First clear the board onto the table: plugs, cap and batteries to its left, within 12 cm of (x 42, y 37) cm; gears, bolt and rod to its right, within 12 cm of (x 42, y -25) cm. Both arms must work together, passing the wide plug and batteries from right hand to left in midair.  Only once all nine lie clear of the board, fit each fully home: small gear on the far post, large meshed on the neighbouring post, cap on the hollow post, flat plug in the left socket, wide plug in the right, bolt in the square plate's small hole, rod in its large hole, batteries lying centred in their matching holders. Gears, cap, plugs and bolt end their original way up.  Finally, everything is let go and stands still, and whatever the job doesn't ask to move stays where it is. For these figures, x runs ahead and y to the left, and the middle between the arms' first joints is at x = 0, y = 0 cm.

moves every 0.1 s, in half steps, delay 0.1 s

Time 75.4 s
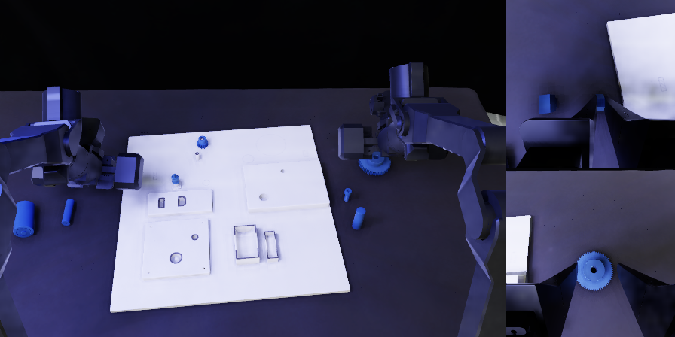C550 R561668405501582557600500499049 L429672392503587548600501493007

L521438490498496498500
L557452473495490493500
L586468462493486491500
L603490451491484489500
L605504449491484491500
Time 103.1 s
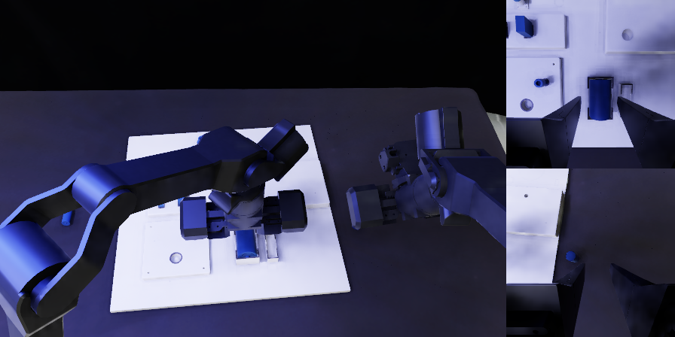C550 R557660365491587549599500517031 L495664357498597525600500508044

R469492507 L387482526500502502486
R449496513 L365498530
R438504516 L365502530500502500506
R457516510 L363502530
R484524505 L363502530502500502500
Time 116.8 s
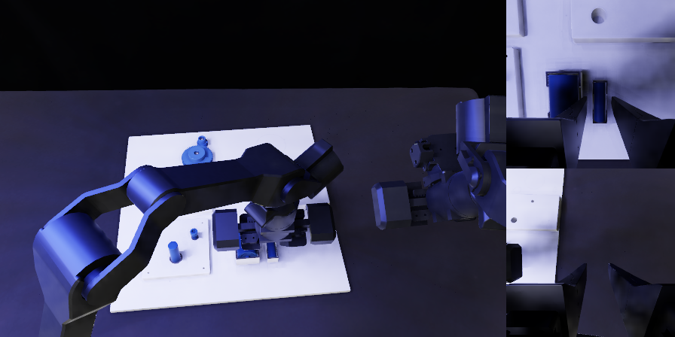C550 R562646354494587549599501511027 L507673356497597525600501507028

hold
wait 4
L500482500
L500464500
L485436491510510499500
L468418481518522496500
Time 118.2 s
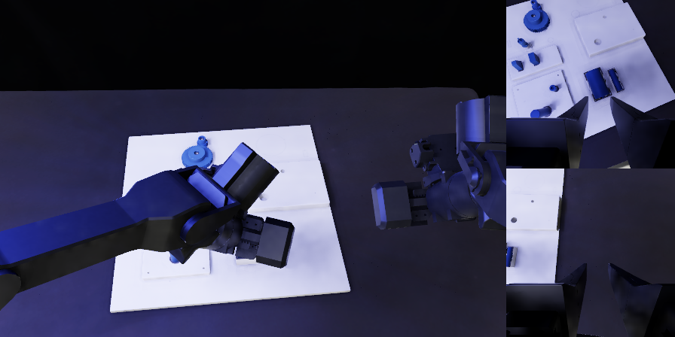C550 R562646354494587549599501511027 L492652347518585549594499467026

L472484481516522497500
L489492493508508499500
L496498498
hold
hold
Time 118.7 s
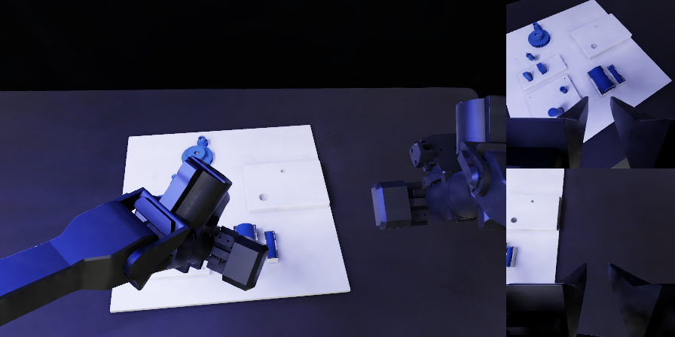C550 R562646354494587549599501511027 L487650343527580554589501455026

hold
hold
hold
hold
hold
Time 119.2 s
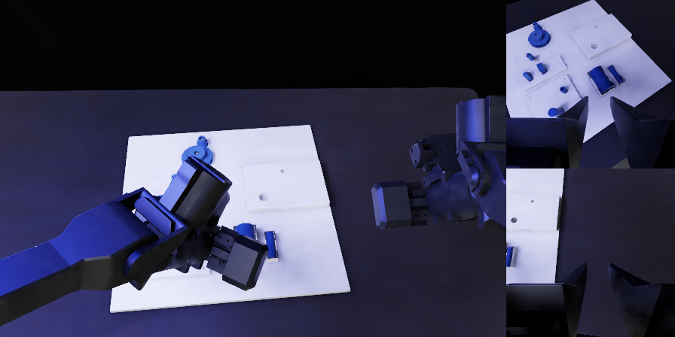C550 R562646354494587549599501511027 L487650343527580554589501455026

hold
hold
hold
hold
hold
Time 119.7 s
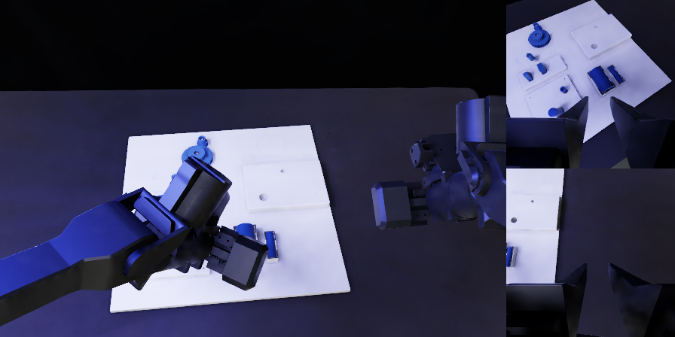C550 R562646354494587549599501511027 L487649343527579554589501455026

hold
hold
hold
hold
hold
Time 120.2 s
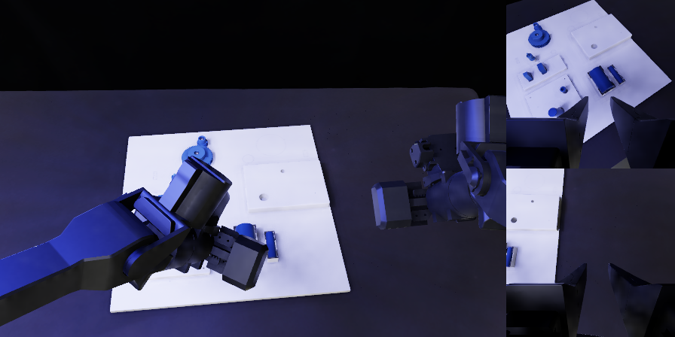C550 R562646354494587549599501511027 L487649343527579555589501455026

done
